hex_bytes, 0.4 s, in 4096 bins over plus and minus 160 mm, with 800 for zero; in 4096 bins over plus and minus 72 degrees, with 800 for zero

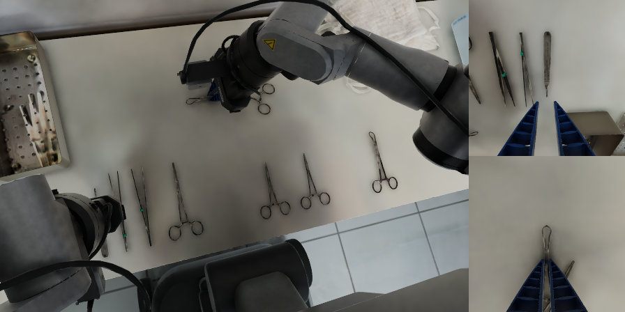R 81 688 264, -31 95 -6, -28 -4 96, 7. L -135 626 19, -3 99 13, -97 1 -25, 21. Camera 703, 18 97 19, 98 -18 0

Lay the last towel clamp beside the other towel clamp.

8448017227FE7F5801FFF7FB8007FF800800800C76
